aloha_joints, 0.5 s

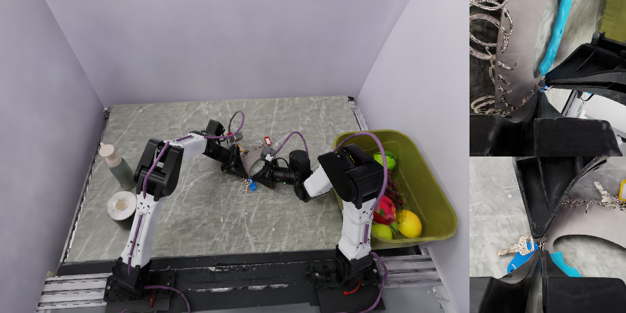R joints 18 115 35 55 -44 -15, 348 -69 27, 39 87 -30, 91 -42 -4, 3. L joints -26 142 101 -30 57 -21, 365 -34 24, -20 -84 -51, -16 -49 86, 2. Camera -141 19 881, 57 -2 -82, -6 -100 -2
[-0.445, 2.476, 1.768, -0.520, 0.987, -0.363, 0.03, 0.321, 2.009, 0.619, 0.965, -0.776, -0.263, 0.04]

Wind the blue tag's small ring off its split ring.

[-0.446, 2.466, 1.761, -0.522, 0.990, -0.364, 0.00, 0.278, 2.179, 0.566, 1.422, -0.856, -0.121, 0.00]
